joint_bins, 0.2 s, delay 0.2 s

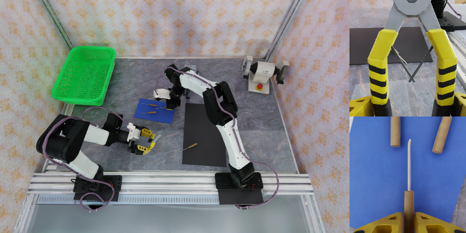R joints 32 134 108 -56 -20 -60, 381 -2 35, -8 37 -93, 100 6 -6, 8. L joints -15 91 18 18 76 54, 161 82 81, -17 -97 -20, -99 17 2, 60. Camera -187 -30 928, 49 0 -87, -2 -100 -1

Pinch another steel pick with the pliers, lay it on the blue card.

128 128 128 129 128 128 0 128 128 128 128 128 128 164
